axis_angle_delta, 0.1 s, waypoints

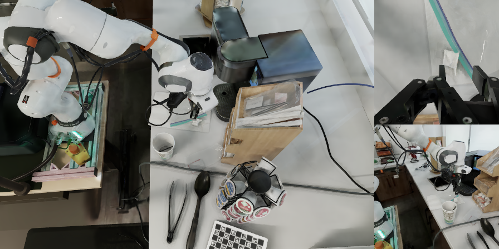R 554 -68 98, 0 3 -100, 30 95 3, 41. Camera 473 -572 1002, 4 45 -89, 100 -8 0

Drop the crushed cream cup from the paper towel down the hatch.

position: 0.2 -0.2 0.2; rotation: -0.42 -0.67 -0.61 1.4; gripper: 4.1
